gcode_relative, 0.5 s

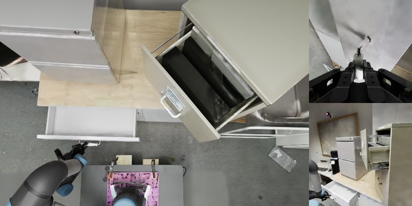R 304 280 -81, 65 -63 -42, 54 -1 84, 12. Camera 266 -135 1414, 20 0 -98, 1 -100 0

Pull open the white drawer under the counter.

G91 G1 X-19.5 Y-0.2 Z0.0 A0.0 B0.0 C0.0 S0.3
